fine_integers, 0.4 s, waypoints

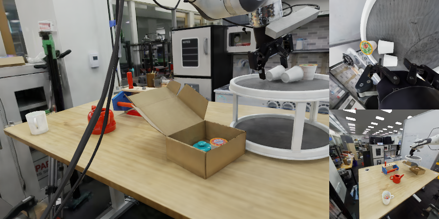R 783 -351 202, 31 -15 -94, -69 65 -33, 80. Camera 4 -434 326, 79 53 -30, 53 -84 -8
78256,-35096,20176,-11690,26444,-3847,8042

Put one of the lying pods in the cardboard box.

78997,-35295,19945,-11623,26278,-3936,7971
